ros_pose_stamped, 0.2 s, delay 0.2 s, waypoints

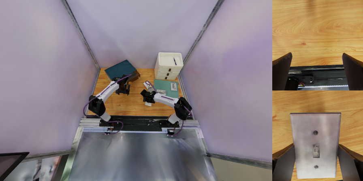R 233 -106 67, 48 -11 -87, -16 -99 3, 69. L 272 168 145, 24 -2 -97, -7 -100 0, 85. Camera -158 25 954, 50 1 -86, 2 -100 0
right_pose: {position: {x: 0.2335, y: -0.1064, z: 0.0666}, orientation: {x: 0.964, y: -0.076, z: 0.251, w: 0.038}}
right_gripper: {position: 0.0693}
left_pose: {position: {x: 0.2720, y: 0.1683, z: 0.1453}, orientation: {x: 0.992, y: -0.036, z: 0.123, w: 0.004}}
left_gripper: {position: 0.0852}

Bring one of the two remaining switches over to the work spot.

right_pose: {position: {x: 0.2575, y: -0.0460, z: 0.0616}, orientation: {x: 0.966, y: 0.066, z: 0.250, w: -0.012}}
right_gripper: {position: 0.0560}
left_pose: {position: {x: 0.2717, y: 0.1686, z: 0.1456}, orientation: {x: 0.992, y: -0.037, z: 0.121, w: 0.004}}
left_gripper: {position: 0.0854}
